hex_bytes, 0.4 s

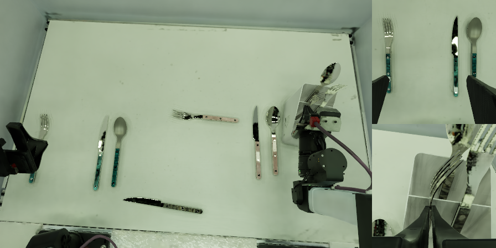R 339 636 230, 16 3 99, 97 -20 -15, 2. L -346 481 102, 4 67 74, 100 -1 -5, 88. Camera 749, -1 96 28, 100 1 0

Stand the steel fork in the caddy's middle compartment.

806803805800800800FFF80080080080080080000A
